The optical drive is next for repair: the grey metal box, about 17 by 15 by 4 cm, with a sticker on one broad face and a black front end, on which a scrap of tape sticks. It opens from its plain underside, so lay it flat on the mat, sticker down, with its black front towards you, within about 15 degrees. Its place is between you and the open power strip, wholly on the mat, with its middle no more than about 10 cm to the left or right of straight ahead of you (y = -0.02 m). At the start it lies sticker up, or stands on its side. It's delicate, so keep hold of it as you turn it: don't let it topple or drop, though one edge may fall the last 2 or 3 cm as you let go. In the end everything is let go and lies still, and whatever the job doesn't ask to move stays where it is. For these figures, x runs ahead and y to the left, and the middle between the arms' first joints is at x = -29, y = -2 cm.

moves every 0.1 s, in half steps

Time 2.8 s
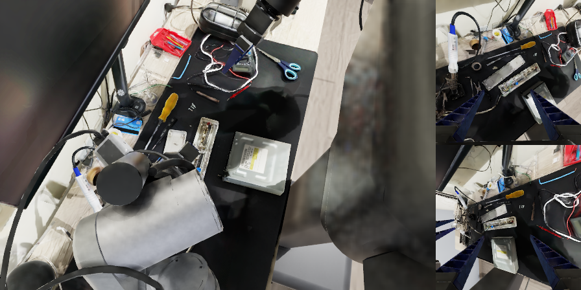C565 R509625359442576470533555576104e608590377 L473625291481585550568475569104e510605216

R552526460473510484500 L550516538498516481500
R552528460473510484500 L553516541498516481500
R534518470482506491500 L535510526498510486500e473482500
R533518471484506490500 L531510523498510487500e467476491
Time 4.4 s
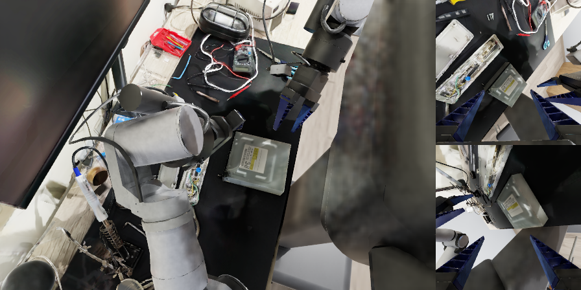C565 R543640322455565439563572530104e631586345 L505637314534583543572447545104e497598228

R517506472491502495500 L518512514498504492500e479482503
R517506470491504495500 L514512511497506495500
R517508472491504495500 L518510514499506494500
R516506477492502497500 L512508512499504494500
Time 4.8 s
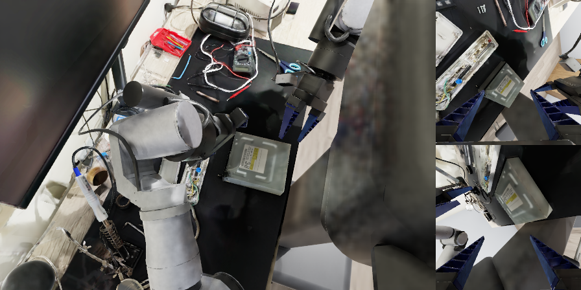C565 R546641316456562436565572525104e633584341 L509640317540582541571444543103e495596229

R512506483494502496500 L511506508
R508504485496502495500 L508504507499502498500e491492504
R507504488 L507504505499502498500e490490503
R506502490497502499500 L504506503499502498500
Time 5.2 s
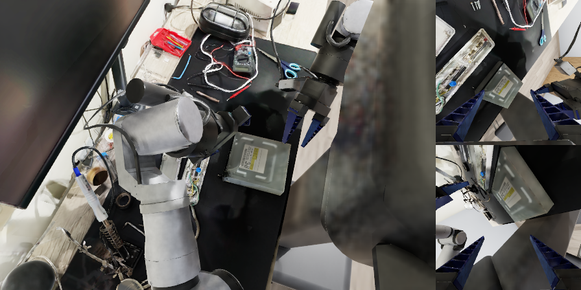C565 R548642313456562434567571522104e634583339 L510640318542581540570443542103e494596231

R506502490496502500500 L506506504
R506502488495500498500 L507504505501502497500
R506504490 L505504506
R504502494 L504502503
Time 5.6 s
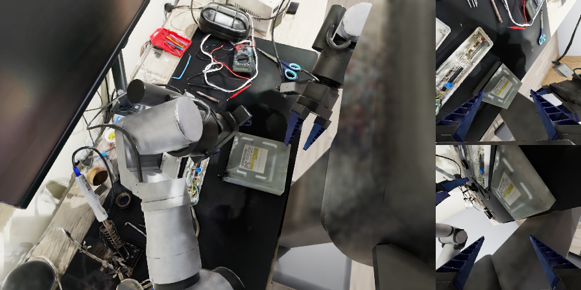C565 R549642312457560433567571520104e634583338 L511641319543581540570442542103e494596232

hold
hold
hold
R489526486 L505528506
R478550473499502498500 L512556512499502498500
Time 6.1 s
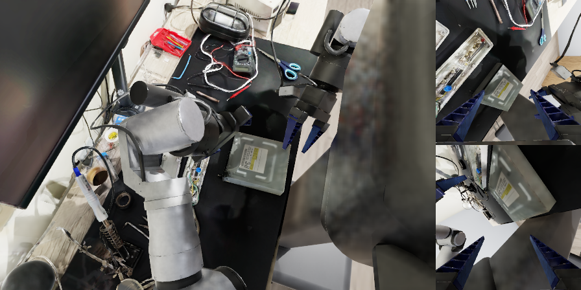C565 R548646310457561433568571520104e633584337 L512645320543580540570442541103e495597232

R482532477 L513544505
R483534479 L510544506
R478550473e482522509 L511558514
R484534477e491512518 L513544505
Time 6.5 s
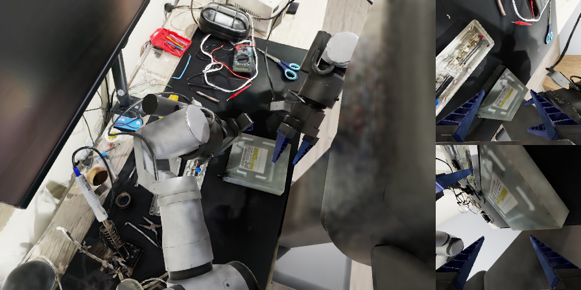C565 R544653305456560434568571519104e630589336 L514654322544580540570441541103e498599234

R493534486 L507540501
R491546491 L504552505
R487530495 L514536498
R483506502e491508522 L519510493
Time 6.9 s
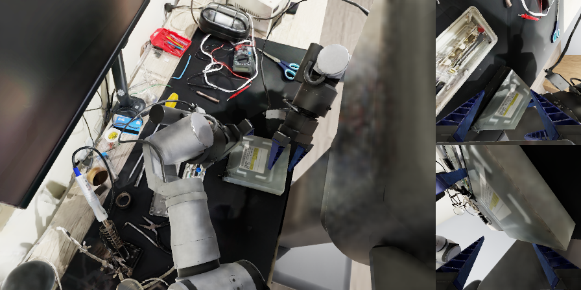C565 R541660303457560433568570519104e627592338 L517662323545580539570441541103e501601235

R482498504e495504527 L517498494
R487496504 L514498493e494496487
R490496507502494504500 L508498489499496498500e493496481
R494496512503486505500 L504498485498492496500
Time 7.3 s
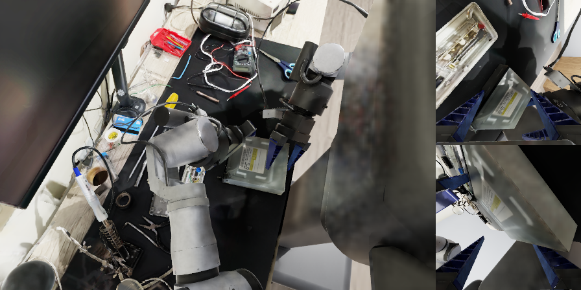C565 R541660304459561432568570521104e626593342 L517661322543581540570442542104e500601233

R496496515503482505500 L505496482501490493500
R494496516505482506500 L505496482500488491500
R494496516505482506500 L505496482500486491500
R492496515503482507500 L504496480500488491500
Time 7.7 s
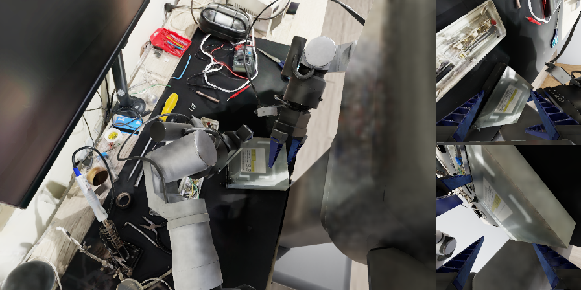C565 R542660306469561428562571534104e621596350 L515661318541579545562439549104e502602225

R491496522505474511500 L504496471499482489500
R492496528510468515500 L506496466500476487500
R488496530510468517500 L511496463502474486500
R486494527510468517500 L515496462501474484500
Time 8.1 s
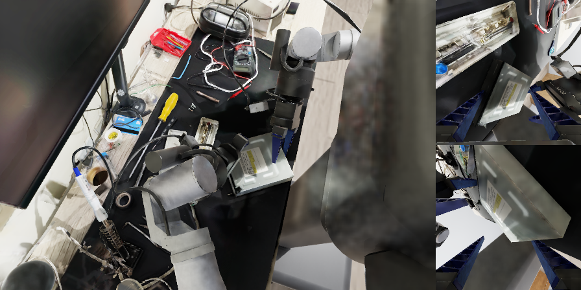C565 R542660312480564426545573551104e614598359 L514660311538576553548435559104e507603215

R481494525508472516500 L522496463503482488500
R476494525506478517500 L527496465505488491500
R471494523506480517500 L533494467505490493500
R467494520506482517500 L536494469505490493500
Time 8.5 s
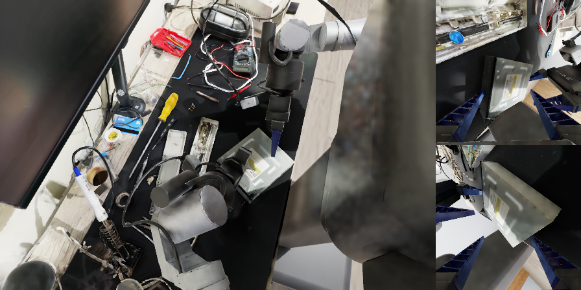C565 R539660317487566426528574562104e607599366 L517660303536573558539432561104e514603203

R465496515505480515500 L539494475507490492500
R467496509505480515500 L541494478507490492500
R462494505505482515500 L541494485505490493500
R464494499503484512500 L541492489505490491500
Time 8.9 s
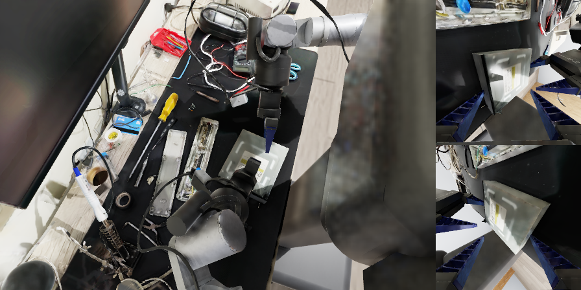C565 R534660320490569428514572568104e600600370 L523660298533570563533429562104e522602196

R469494495501488506500 L533492495505490491500
R478494491499494503500 L522492500503490492500e531504492
R488498499 L511496495502494495500
R498502510 L505500487
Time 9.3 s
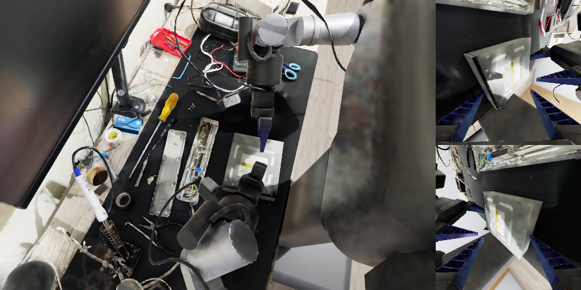C565 R530660321492570429507572569104e594601372 L527660296533568565526427563104e527602193

R483502515497500493500 L480502492500500491500
R468502516498500486500 L463502498498500486500
R463500511498500487500 L456502501497500488500
R478500506499500494500 L475502499499500494500
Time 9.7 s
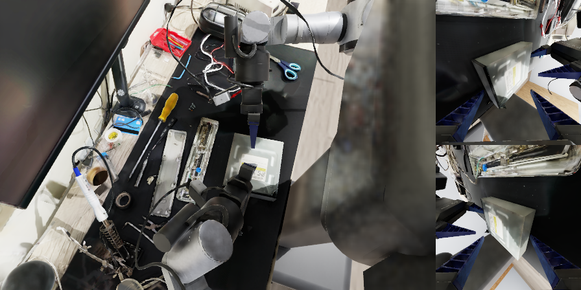C565 R525660324497569428513572568104e587602374 L523660295539565565520425564104e523602194

R483500502497500495500e471492518 L479502501500500496500
R483500502498500492500e466490521 L481500502498500492500
R483502506501498493500 L478500504497498495500
R487500502499498494500 L481500502498498496500
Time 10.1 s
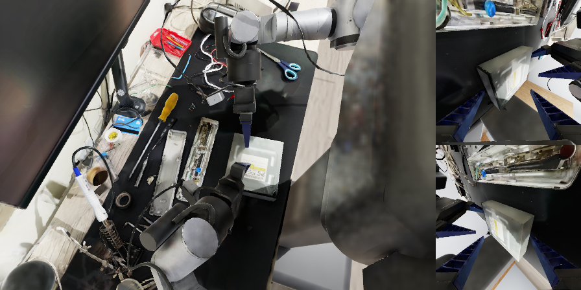C565 R522660324501568427516572568104e580601377 L519660296542564564516425564104e519602197

R487500502 L486500502500500496500
R487500502498500496500 L486500502500500496500
R489498501497500495500 L486500502497500495500
R489498501499500494500e477490513 L486500502
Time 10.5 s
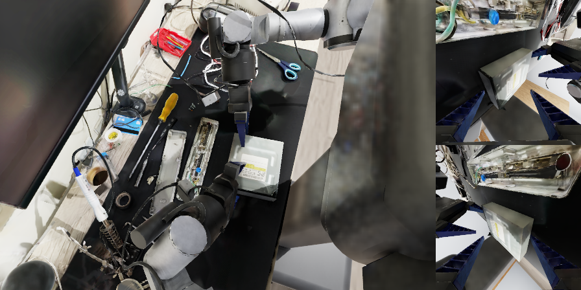C565 R519660324503567426519572567104e576601377 L516660296544563564514425565104e517602199

R491500500e484488517 L490500503
L496500500
hold
hold
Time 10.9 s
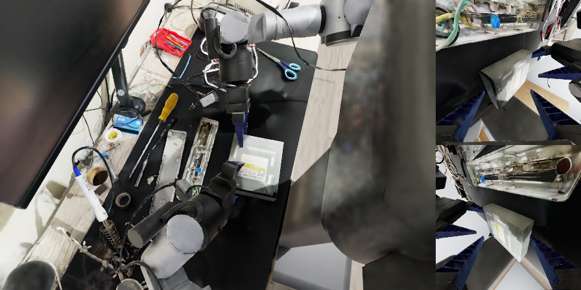C565 R519660325504567426520572567104e574600378 L515660297544563564513425565104e516602200

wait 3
R502498499498502501500 L492500502500502500500
R504498498496504500500 L485500505499506503500
R502498490 L488498512
R497496484 L500496518
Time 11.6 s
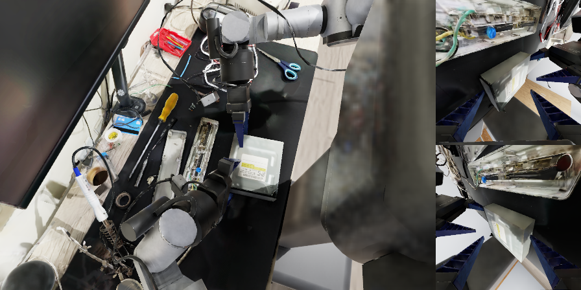C565 R519660324503566425521573565104e575600378 L513659298545564563516425565104e514602202

R497494484 L506498513
R495492485 L503494512
R498484486 L505486511
R498474486 L506478508
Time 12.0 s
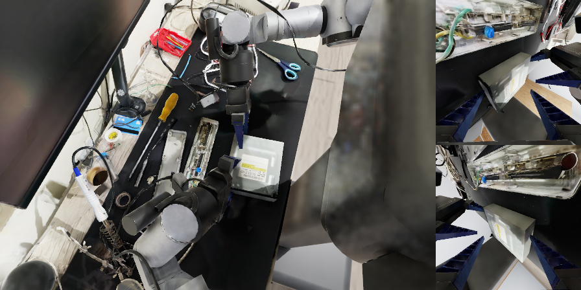C565 R519659323503568426522571566104e575600378 L513659299545565561516427566104e513602202

R498468487e502490514 L508470507505498497500
R498468487495498503500e502488514 L508468507505498497500
R498478487 L506478508
R498488487 L504486509
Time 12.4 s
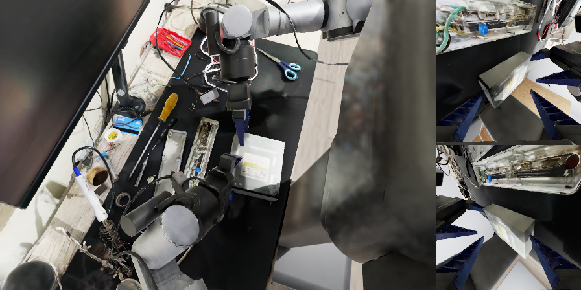C565 R519656323504567426521572566104e575598381 L514655299545564562516426566104e513602201

R498490486 L504490509
R498490486 L504492509
R498490487 L504492509
R498490487 L504492509
R498490486 L504492509
R498490487 L504492509
R498490487 L504492509
R496492487 L504492509
R497492488 L504492509
R498490487 L504492509
R498490487 L504492509
R498476486 L507474505507498497500
R497460484 L512458503508496494500
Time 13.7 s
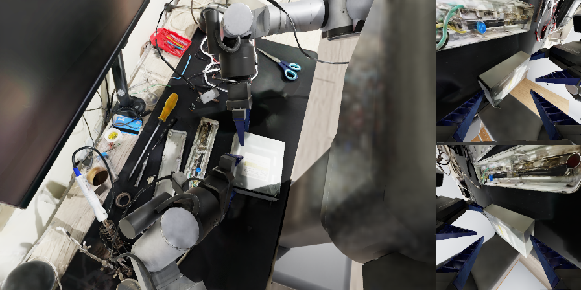C565 R519654323504567426522572566104e575598381 L514653298545563563514425565104e514601199

R491444482497496504500 L517444498509492491500
R489436481499494503500 L522434496513488489500
R481438478502492504500 L524436495515486486500
R478444477506490504500e454476520 L524440495517484485500
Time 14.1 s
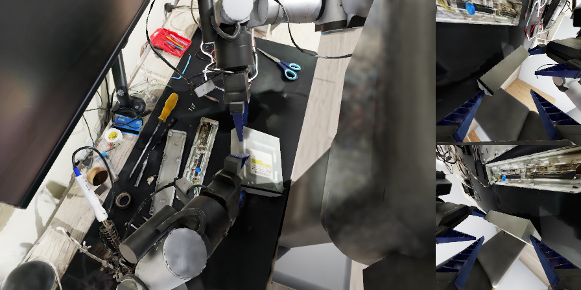C565 R517644322506569428520570569104e572596383 L518643296545556570504421561104e519599193

R480452476506490504500e452472521 L521448497515484486500
R482458476505490502500 L518454500515484486500
R484468477504490503500 L512464501514486489500
R487472477504492503500 L510470502513488489500
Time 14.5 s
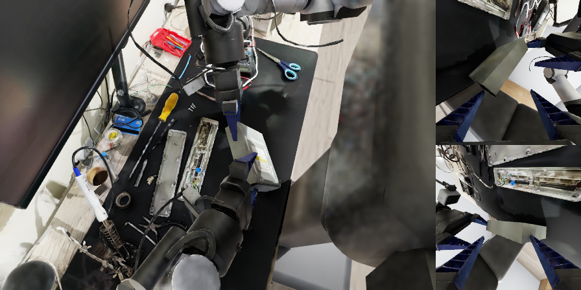C565 R512637319509575434515564575104e562591386 L523634294543543579489415552104e528598187

R490478478503492501500e464480508 L506474504512490492500
R488480479504492503500e462476509 L504476505510490493500
R491482482504494500500 L506476508512490492500
R495482480504492500500 L509476509512490492500e538508501
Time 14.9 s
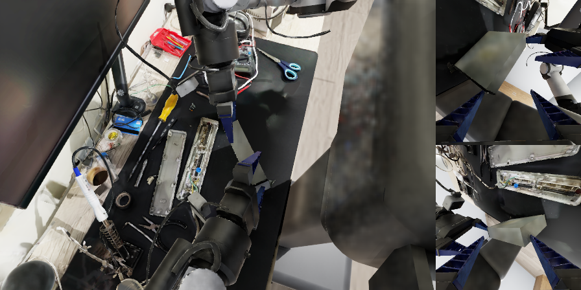C565 R509634317511578439511560579104e556587388 L525631294541536584481413546104e534597185

R510478489498494510500 L516476515504492503500
R525472497491496518500e547484528 L522472518498496514500
R532478502487498519500e569486533 L527474520496498520500
R532484502485498520500 L528484522495498522500
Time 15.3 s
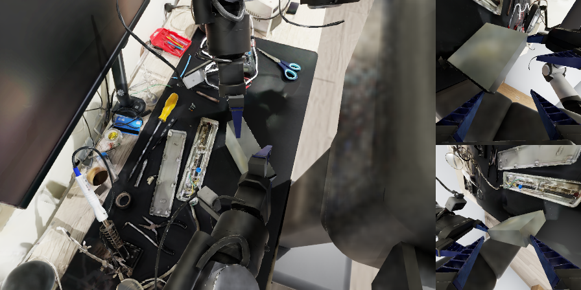C565 R513630319502576435502565576104e563584391 L530628296535543583489414550104e538597184

R526498499486500518500 L522494518495500518500
R520508495489500514500 L513502514495500513500
R515512495494498505500 L507508510498498510500
R511512495 L506504513
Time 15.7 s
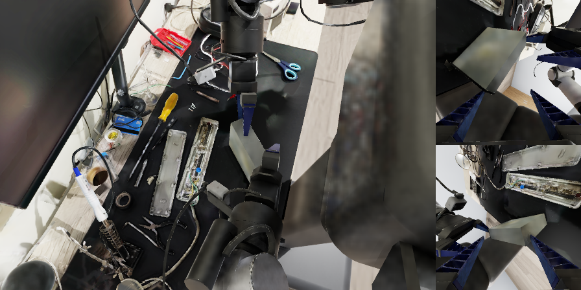C565 R516632320497573432496568573104e573585393 L533631297532550581497416554104e539597183

R504508498 L505502506
R498506501 L505502497
R495488507 L507488488
R492472515 L510472480
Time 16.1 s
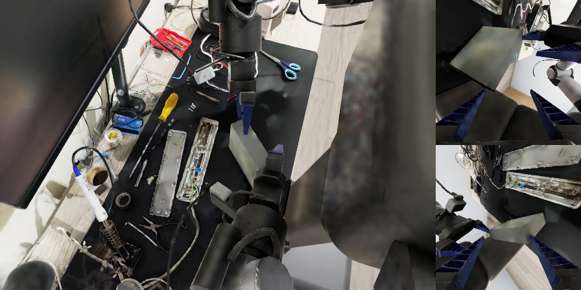C565 R515631321498572431496569572104e572584393 L534629296531549582497415552104e541595182

R490446516 L508446485
R494428510 L507428492
R500456500506508499500 L485452474499502503500
R504490494511516495500 L462486454498504505500
